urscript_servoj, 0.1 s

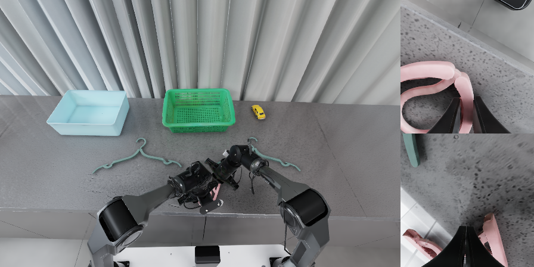R joints 26 108 -77 23 60 55, 309 -62 16, -4 36 -93, -64 -73 -25, 0. L joints -53 112 -85 0 69 102, 240 6 14, 1 1 -100, -46 89 1, 11. Camera -47 16 788, 63 -3 -78, -2 -100 2
servoj([0.4577, 1.8864, -1.3354, 0.4091, 1.0464, 0.9634]) # right
rq_move(255) # right
servoj([-0.9203, 1.9461, -1.4767, -0.0031, 1.2005, 1.7756]) # left
rq_move(226) # left

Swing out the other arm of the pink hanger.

servoj([0.3861, 1.8021, -1.1889, 0.4230, 0.9990, 1.1568]) # right
servoj([-0.8865, 1.9348, -1.4704, -0.0156, 1.2086, 1.4679]) # left
rq_move(255) # left
